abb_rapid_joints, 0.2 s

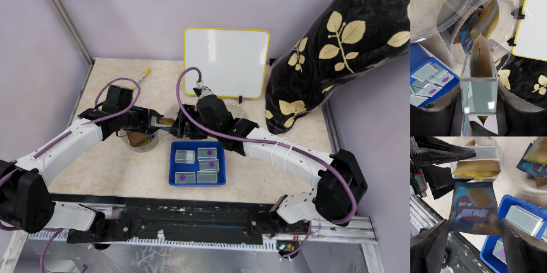R joints 46 80 59 -9 -2 43, 271 17 208, 56 65 -51, 30 -74 -61, 63. L joints -23 83 60 -28 9 -97, 336 99 163, 50 -38 -78, 78 -20 60, 34. Camera -123 -47 864, 49 -2 -87, -5 -100 0
T_ROB_R: MoveAbsJ [46.0,79.7,58.5,-9.3,-2.2,42.6], vmax, fine, tool0;
T_ROB_R: g_MoveTo 62.9;
T_ROB_L: MoveAbsJ [-22.6,83.1,59.9,-28.3,8.6,-96.7], vmax, fine, tool0;
T_ROB_L: g_MoveTo 33.6;

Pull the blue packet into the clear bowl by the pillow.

T_ROB_R: MoveAbsJ [45.7,79.2,58.5,-9.5,-2.5,42.4], vmax, fine, tool0;
T_ROB_R: g_MoveTo 60.5;
T_ROB_L: g_MoveTo 23.3;
